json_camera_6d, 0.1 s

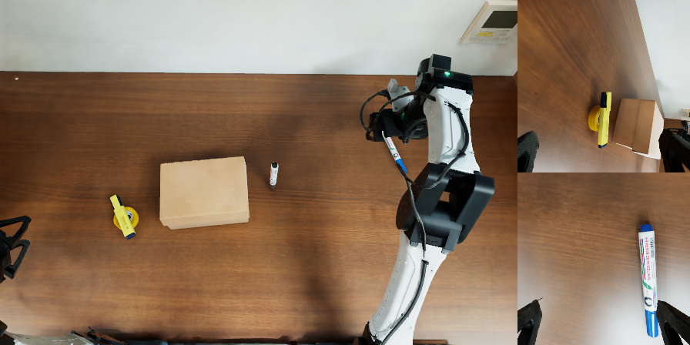R 315 -93 874, -16 24 96, 98 -6 18, 84. L -480 124 723, 36 -50 79, 42 -66 -62, 85. Camera 835, 1 -43 -90
{"right": {"position": [0.315, -0.093, 0.874], "rotation": [-0.099, -0.969, 0.224, 0.982, -0.059, 0.177], "gripper": 0.084}, "left": {"position": [-0.480, 0.124, 0.723], "rotation": [-0.833, -0.553, 0.028, 0.421, -0.664, -0.618], "gripper": 0.085}}

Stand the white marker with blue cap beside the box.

{"right": {"position": [0.340, -0.101, 0.873], "rotation": [-0.191, -0.964, 0.187, 0.977, -0.168, 0.130], "gripper": 0.085}, "left": {"position": [-0.480, 0.124, 0.723], "rotation": [-0.833, -0.553, 0.028, 0.420, -0.663, -0.619], "gripper": 0.085}}
